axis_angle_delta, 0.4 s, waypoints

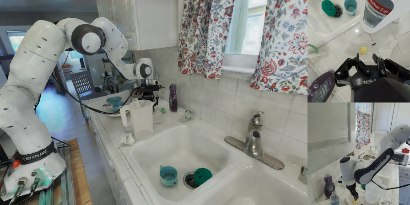R 608 147 82, -9 -15 -98, -85 53 0, 57. Camera 171 -684 532, 46 80 -39, 85 -52 -8

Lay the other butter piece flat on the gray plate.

position: -0.5 -1.0 -4.9; rotation: 0.14 -0.03 0.99 4.0; gripper: 5.7
